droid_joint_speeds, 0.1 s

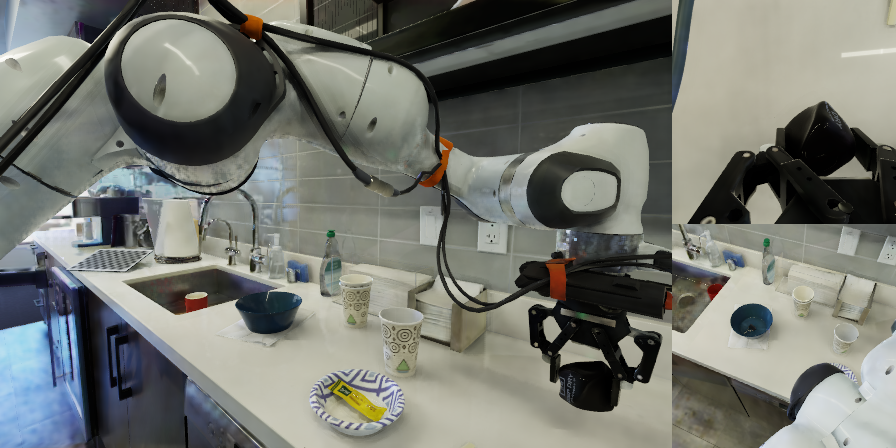R joints -23 47 -14 -65 12 111 -30, 650 -396 92, 1 1 -100, 11 99 1, 59. Camera 107 -435 359, 73 67 -10, 68 -74 0

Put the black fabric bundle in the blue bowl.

[0.00, 0.00, 0.00, 0.00, 0.00, 0.00, 0.00, 0.77]
